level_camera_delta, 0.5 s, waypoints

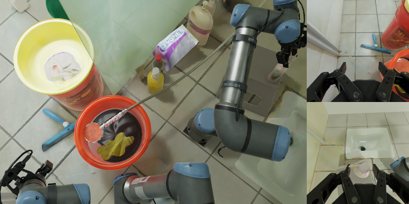R 579 1009 515, 42 83 -37, -65 0 -76, 64. L -433 1006 45, -38 87 31, 62 -1 78, 88. Camera 1427, 0 95 31, 100 0 0

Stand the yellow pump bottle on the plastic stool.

R453436523500493500499
